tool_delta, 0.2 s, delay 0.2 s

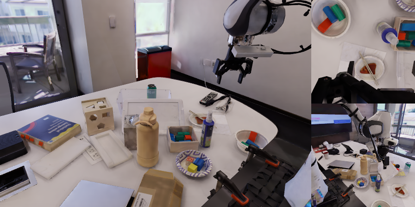R 313 309 773, 0 100 6, -99 0 -12, 88. Camera 639, 1 47 88, 100 -2 0

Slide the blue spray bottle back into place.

R514497489500501503500
